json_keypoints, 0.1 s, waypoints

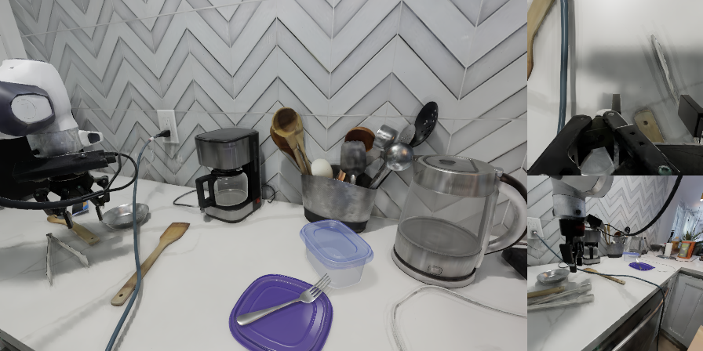R 468 227 100, 3 -1 -100, -87 49 -3, 57. Camera 245 -421 405, 78 51 -36, 53 -85 -3
{"arm": {"points": [465.2, 228.2, 220.1, 501.8, 208.2, 101.2, 434.9, 246.2, 99.1]}}

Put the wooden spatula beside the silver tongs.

{"arm": {"points": [501.4, 178.1, 222.9, 527.5, 153.1, 103.0, 476.5, 203.6, 102.8]}}
